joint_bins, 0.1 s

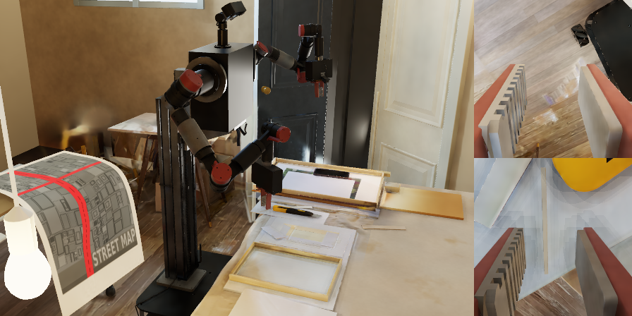R joints 136 -72 -137 -104 50 118 8, 300 -219 31, 0 0 -100, 77 -63 0, 24. L joints -136 -37 110 -134 -90 126 -35, 349 459 307, 7 -5 -100, -49 -87 0, 25. Torso joints 648. Base. Head 0 58. Camera 797 -1902 853, -32 88 -34, 94 34 0

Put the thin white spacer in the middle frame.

128 128 128 128 128 127 128 87 128 128 128 128 128 128 128 86 128 128 128 128 128 128
